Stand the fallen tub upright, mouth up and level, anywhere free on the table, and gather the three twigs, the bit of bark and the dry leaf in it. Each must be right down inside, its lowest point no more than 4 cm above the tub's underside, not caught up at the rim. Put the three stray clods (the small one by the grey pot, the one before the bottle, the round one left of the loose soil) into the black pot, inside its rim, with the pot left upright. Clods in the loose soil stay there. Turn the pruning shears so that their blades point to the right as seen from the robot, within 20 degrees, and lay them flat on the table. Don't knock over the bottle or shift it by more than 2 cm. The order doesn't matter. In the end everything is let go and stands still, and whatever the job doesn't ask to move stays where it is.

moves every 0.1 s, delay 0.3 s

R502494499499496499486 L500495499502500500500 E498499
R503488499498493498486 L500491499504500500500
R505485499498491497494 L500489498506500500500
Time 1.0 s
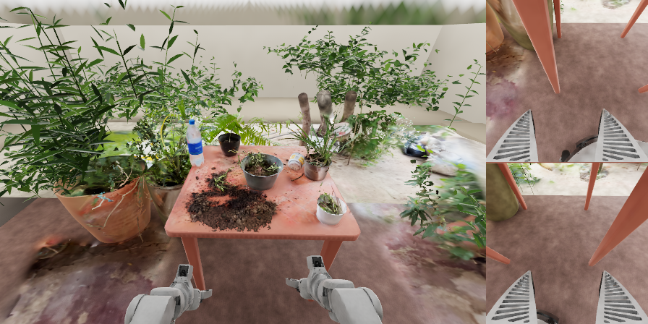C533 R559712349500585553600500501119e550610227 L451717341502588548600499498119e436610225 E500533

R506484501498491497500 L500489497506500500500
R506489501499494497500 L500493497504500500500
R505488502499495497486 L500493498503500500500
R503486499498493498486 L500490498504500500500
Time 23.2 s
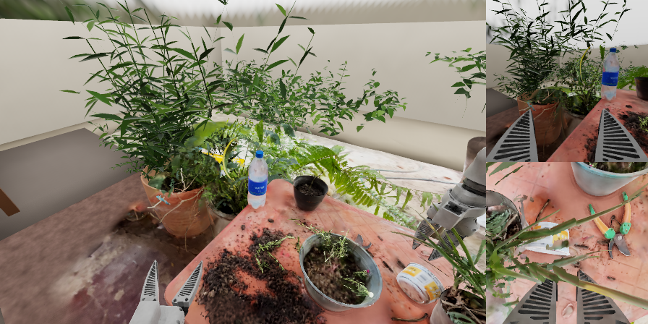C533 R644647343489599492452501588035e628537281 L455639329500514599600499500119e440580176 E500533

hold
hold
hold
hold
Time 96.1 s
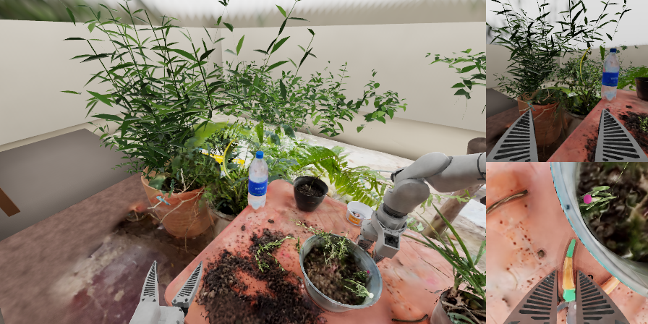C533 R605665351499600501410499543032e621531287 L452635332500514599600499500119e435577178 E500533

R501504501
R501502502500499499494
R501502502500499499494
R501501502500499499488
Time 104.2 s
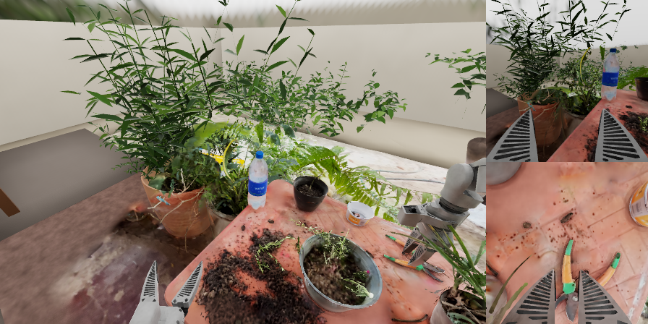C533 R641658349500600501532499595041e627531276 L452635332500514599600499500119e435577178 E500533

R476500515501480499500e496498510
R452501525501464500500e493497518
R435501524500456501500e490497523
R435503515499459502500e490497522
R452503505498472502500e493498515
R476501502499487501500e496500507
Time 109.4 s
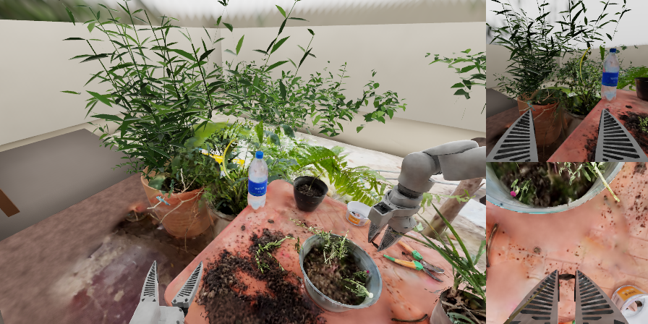C533 R614652357500600500466499594028e624526283 L452635332500514599600499500119e435577178 E500533

R503499501
R503500501
R503500501
R503500501
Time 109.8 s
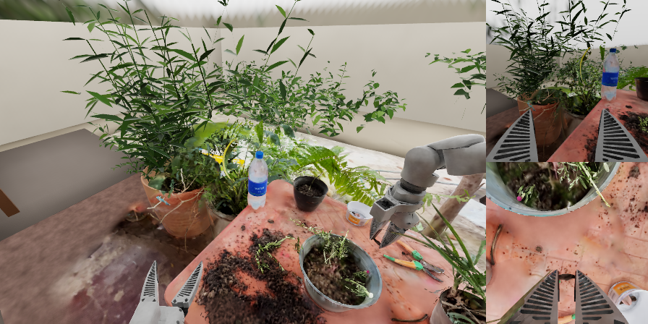C533 R614648357500600501466499594028e625525281 L452635332500514599600499500119e435577178 E500533

R503500501
hold
hold
hold
hold
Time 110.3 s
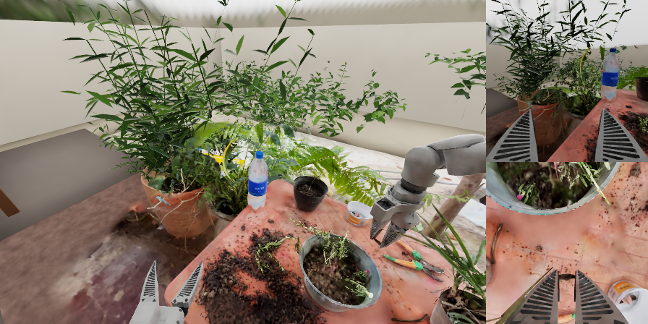C533 R615648357500600501466499594028e625525281 L452635332500514599600499500119e435577178 E500533

R503500506501498499500e499500503
R512501523505493496500e497501508
R521501543510486492500e493502514
R523499558513480490500e490503519
R519497565513474489500e486505524
R511498563510471489500e483508527
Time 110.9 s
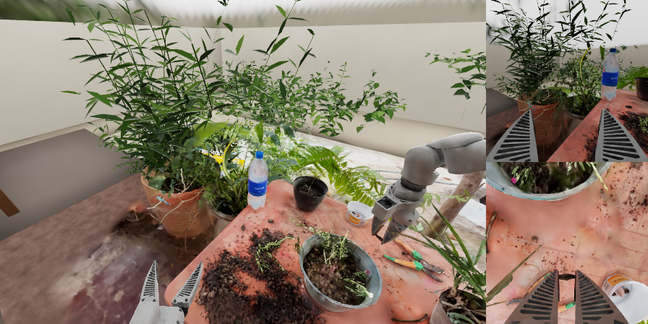C533 R619648364505600506460496591028e623525283 L452635332500514599600499500119e435577178 E500533

R502501554507470490500e481510528
R494506541503470491500e480512526
R489509528500473493500e481513523
R488512516497478495500e482513519
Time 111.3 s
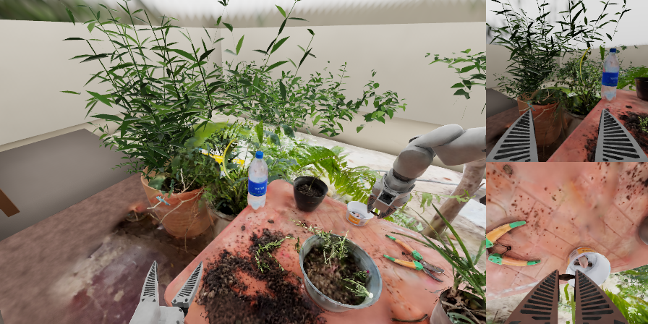C533 R628645390515595528428491569028e618527292 L452635332500514599600499500119e435577178 E500533

R490512506496484496500e486511515
R491509501497490498500e491507508
R493506499499496500500e497504503
R496503500
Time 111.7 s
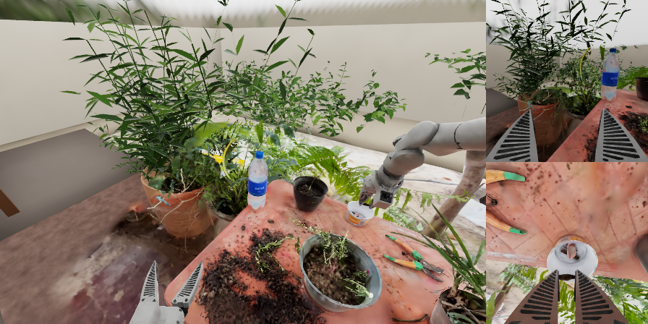C533 R626647401514593533408499540028e612531300 L452635332500514599600499500119e435577178 E500533

R497502500
R498502500
R497502500
R498502500
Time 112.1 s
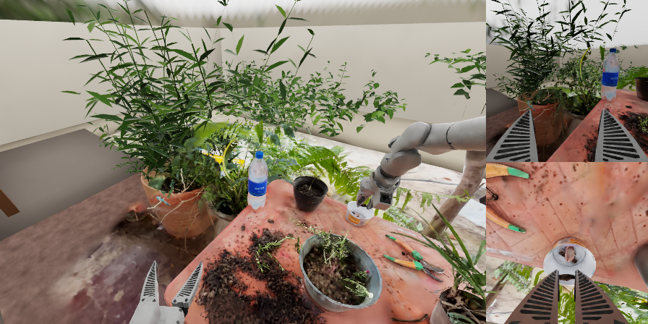C533 R625649401513594533406501534028e610532301 L452635332500514599600499500119e435577178 E500533

hold
hold
hold
hold
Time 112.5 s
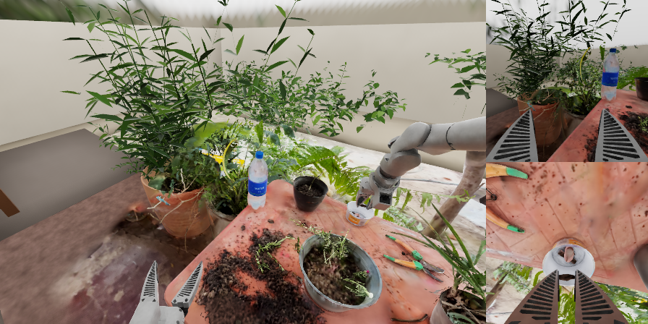C533 R624649401513594533406501534028e610532301 L452635332500514599600499500119e435577178 E500533

R500507500
R500512500
R500515500
R499516501
R499516501
R499516501
R499512501
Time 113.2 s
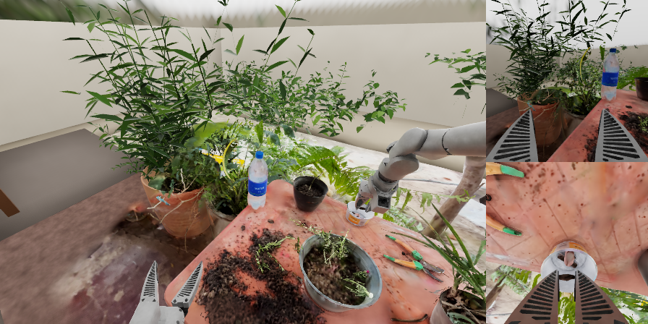C533 R624653401513594533406501535028e609535302 L452635332500514599600499500119e435577178 E500533

R499506501500500500514
R499502501500500500513
R499500501500500500508
hold
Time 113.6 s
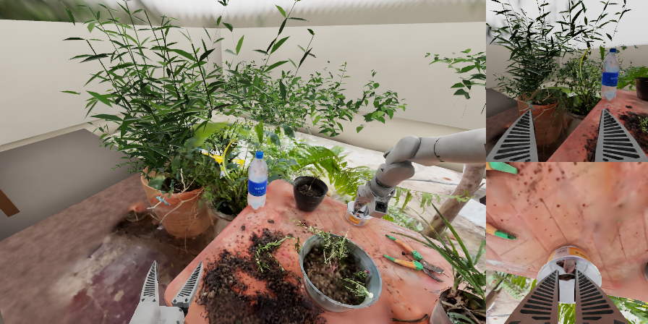C533 R624659401513594533406501535030e608538303 L452635332500514599600499500119e435577178 E500533

hold
hold
R500494501500500500495
R500488501500500500495
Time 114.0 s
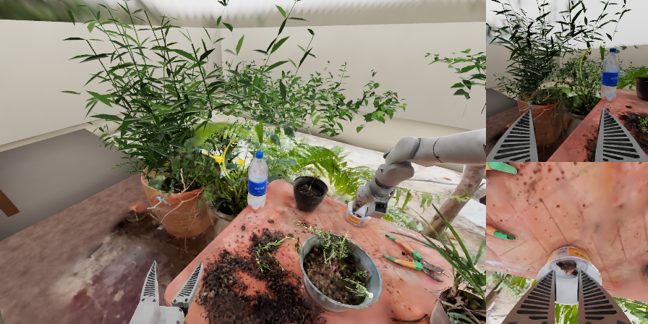C533 R624659401513594532406501535040e608538303 L452635332500514599600499500119e435577178 E500533

R500484501500500500495
R501484499
R501484499
R502485498
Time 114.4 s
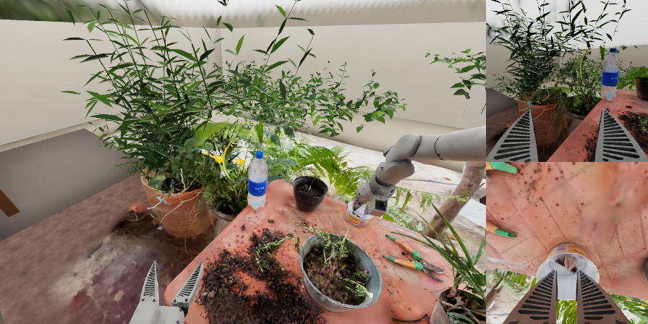C533 R624656402513594533406501534035e608537303 L452635332500514599600499500119e435577178 E500533

R502485498499500500495
R502485497499500500495
R502485497499500500495
R501485497
